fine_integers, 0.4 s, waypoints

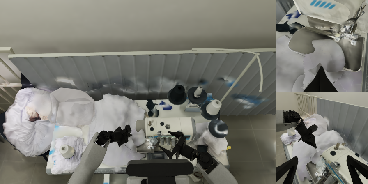R 351 -84 236, 56 80 -23, 82 -57 1, 89. L 438 111 52, 25 -70 -67, -94 -34 1, 0. Camera 66 53 1250, 49 0 -87, -2 -100 -1
35088,-8361,23552,-18538,-9838,-14764,8856,43759,11093,5209,20497,-14289,9092,0

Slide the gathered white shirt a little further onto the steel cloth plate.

35075,-8318,23584,-18474,-9821,-14736,8955,44109,10498,5101,20512,-14338,9094,0
